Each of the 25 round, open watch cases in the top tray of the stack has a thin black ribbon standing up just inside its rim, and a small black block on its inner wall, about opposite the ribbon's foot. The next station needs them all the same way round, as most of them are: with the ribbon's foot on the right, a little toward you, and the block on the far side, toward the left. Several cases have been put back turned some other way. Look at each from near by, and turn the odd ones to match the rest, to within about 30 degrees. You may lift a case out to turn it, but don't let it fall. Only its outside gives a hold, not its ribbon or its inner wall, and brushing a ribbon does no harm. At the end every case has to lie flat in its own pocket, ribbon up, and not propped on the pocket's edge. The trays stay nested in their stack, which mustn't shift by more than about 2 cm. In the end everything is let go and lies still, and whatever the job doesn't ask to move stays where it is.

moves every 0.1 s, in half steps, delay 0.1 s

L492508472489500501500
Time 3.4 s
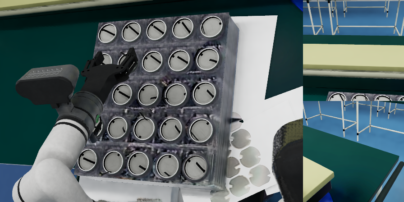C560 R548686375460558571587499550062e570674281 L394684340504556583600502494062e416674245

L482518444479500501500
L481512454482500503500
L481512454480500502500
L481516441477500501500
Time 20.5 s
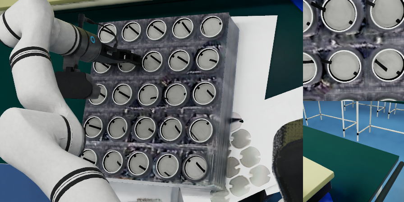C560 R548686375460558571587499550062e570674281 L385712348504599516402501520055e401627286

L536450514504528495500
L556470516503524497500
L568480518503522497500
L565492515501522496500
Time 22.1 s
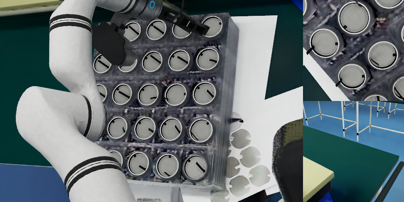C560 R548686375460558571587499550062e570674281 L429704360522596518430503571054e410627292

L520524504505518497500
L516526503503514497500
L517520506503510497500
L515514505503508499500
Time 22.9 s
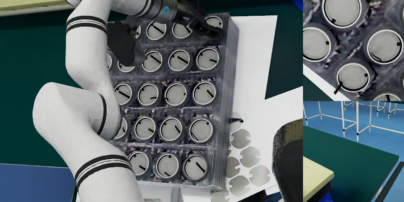C560 R548686375460558571587499550062e570674281 L433712361527594519443500582054e414630293

L500514500501506498500
L500508500
L506500502
hold
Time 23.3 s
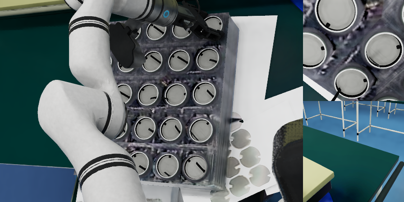C560 R548686375460558571587499550062e570674281 L433714360528594518445501583054e415631293

hold
hold
L500498500502492501486
L499498502502484501486
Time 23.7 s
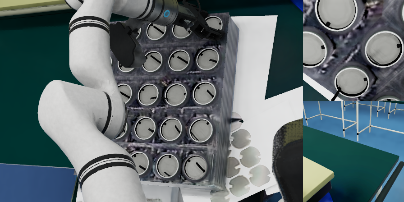C560 R548686375460558571587499550062e570674281 L434713361529594519444501583052e414631293

L488502498499476502491
L487500500499466502494
L490500499501464503494
L487502500501466503494
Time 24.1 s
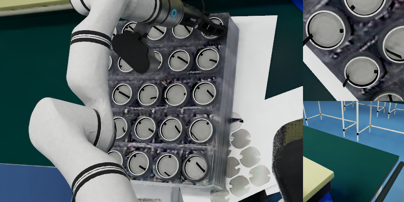C560 R548686375460558571587499550062e570674281 L435713361524594524427501569047e409634289

L487502500499466502504
L489502501499464502500
L492502499501464503500
L492502499501466503500
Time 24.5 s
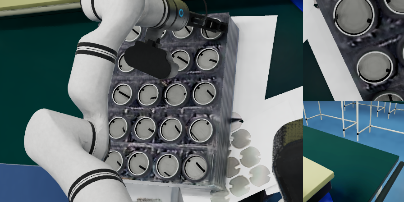C560 R548686375460558571587499550062e570674281 L434713361517594530411501546046e405637286

L492502499501466503500
L492500499499466502500
L496502499499466502500
L496502499499466502500
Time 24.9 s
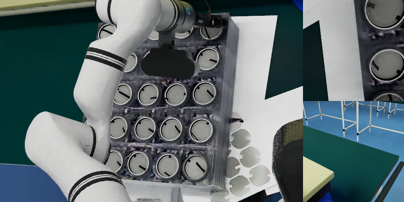C560 R548686375460558571587499550062e570674281 L433713361508594534402501520046e405638285

L499502497499468502500
L496502499499466502500
L499502497499466502500
L501502496499466502500e527512513
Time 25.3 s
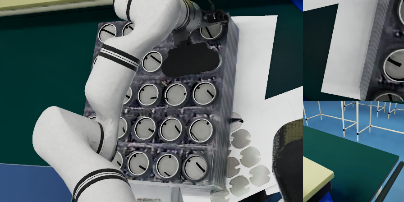C560 R548686375460558571587499550062e570674281 L432713362498594535400501492046e408639287

L501502496499466502500e531510514
L501502498497466501500
L499502497497466501500
L499502497499466502500
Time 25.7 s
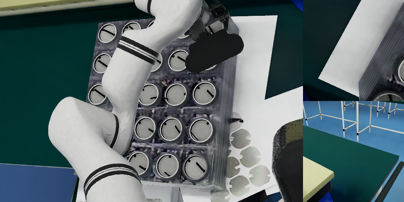C560 R548686375460558571587499550062e570674281 L432713361488594532407501463046e414640290

L499502497499466502500
L499502496497464501500
L501502496497464501500
L501500496497466501500
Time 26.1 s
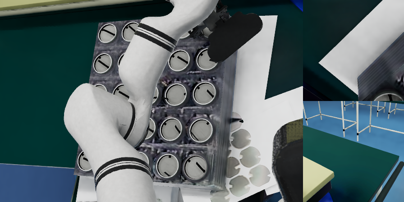C560 R548686375460558571587499550062e570674281 L432713362480594528419501442046e420639293

L502500494497466501500
L501500496499464502500
L501500496499464502500
L501500496500466500500
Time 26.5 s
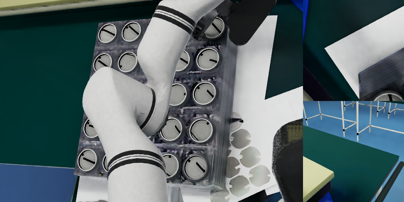C560 R548686375460558571587499550062e570674281 L431713361472594520441500419046e430636297

L501502496500466500500
L503502499499464502500
L504502499499480502500
L506502500
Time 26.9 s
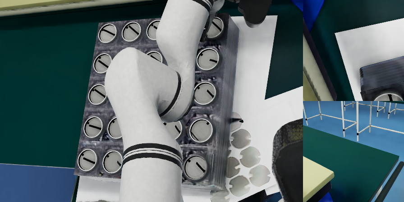C560 R548686375460558571587499550062e570674281 L431713361468594514460500408046e439632299

hold
hold
hold
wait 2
L503498499499500497514
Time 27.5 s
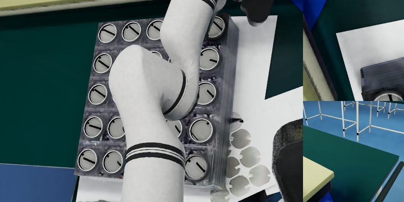C560 R548686375460558571587499550062e570674281 L431713361468594514460500408046e440632299

L503496499499500497512
L492468498499504497508
L482440498497508497500
L450450492497506497500
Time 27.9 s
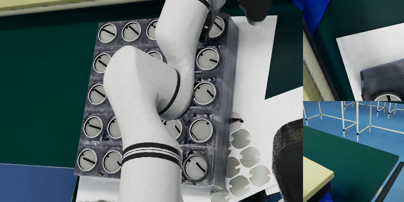C560 R548686375460558571587499550062e570674281 L432708360472595513456499410057e436631299

L428468487499504497500
L420480481496502499500
L421488483497502497500
L424494482499502497500
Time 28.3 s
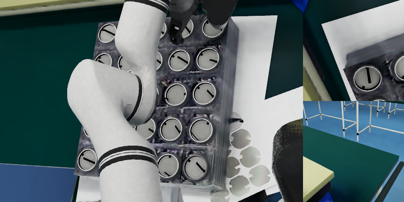C560 R548686375460558571587499550062e570674281 L419704357476596513451499413057e423630297

L418496480499502497500
L420496481497504497500
L419496482499504497500
L423496484499502497500
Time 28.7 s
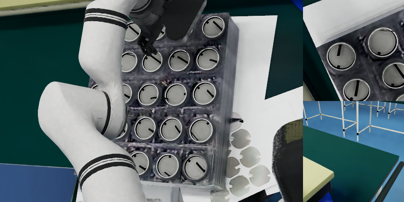C560 R548686375460558571587499550062e570674281 L405704354479597512447499415057e413631292

L422498481499502497500
L424500482499504497500
L428502481499502497500
L451500488
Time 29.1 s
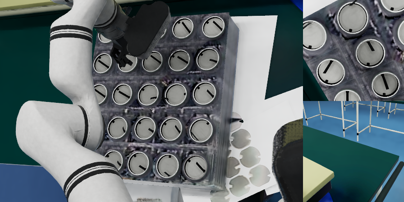C560 R548686375460558571587499550062e570674281 L393705350482598511444499417057e407630289

L468510494498502499500
L476520496499504497500
L480522496499502497500
L485520495
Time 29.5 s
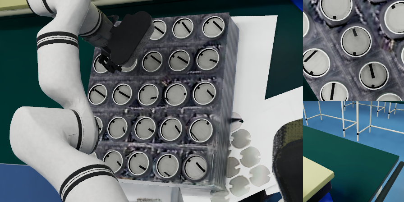C560 R548686375460558571587499550062e570674281 L386709349484598511443500418057e405630287

L489512496498502499500
L492510498
L496510501500502500500
L498512499
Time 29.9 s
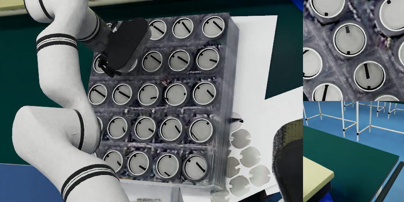C560 R548686375460558571587499550062e570674281 L385711349485598510442500419057e405631288

L497512497498502499500
L496512499
L497504501
hold
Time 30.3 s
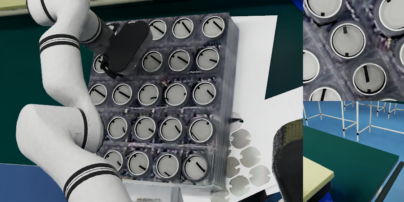C560 R548686375460558571587499550062e570674281 L385714349486599510441500420057e406631288

hold
hold
hold
hold
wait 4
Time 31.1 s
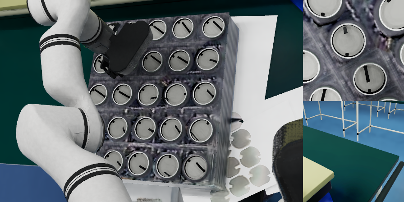C560 R548686375460558571587499550062e570674281 L384714349486598510440499420057e406631288

hold
L500500500500512500482
L500498500501524498482
L501500498501538498489
L501498498501550498493
